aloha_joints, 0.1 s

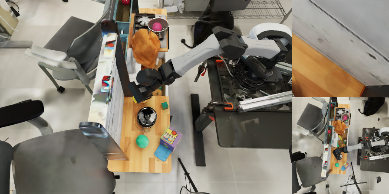R joints 17 160 123 -11 0 -24, 610 167 188, 64 19 -75, 56 -78 28, 28. Camera 541 588 1033, 3 -45 -89, -100 -7 0
[0.297, 2.795, 2.146, -0.196, 0.003, -0.427, 0.37]

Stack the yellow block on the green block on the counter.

[0.318, 2.541, 1.886, -0.082, 0.038, -0.381, 0.22]
